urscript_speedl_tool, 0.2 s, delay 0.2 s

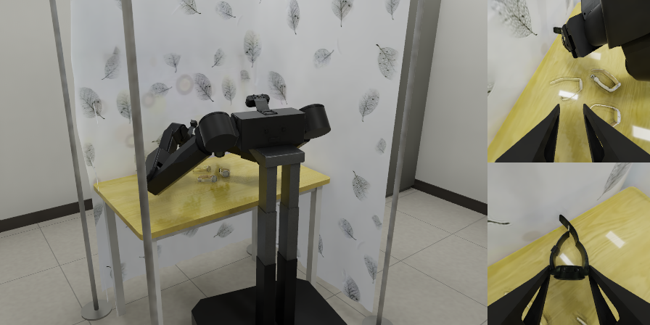R -129 716 2152, -3 76 65, 100 1 4, 57. L -245 658 1996, 34 75 57, 86 0 -52, 36. Base. Camera 794, 0 34 94, 100 0 0

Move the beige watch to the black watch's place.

speedl(in_tool([0.035, 0.020, -0.040, 0.13, 0.08, -0.12]), a=5) # right
rq_move(161) # right
speedl(in_tool([0.000, 0.000, 0.000, 0.00, 0.00, 0.00]), a=5) # left
rq_move(163) # left
set_base([0.000, 0.000, 0.00])
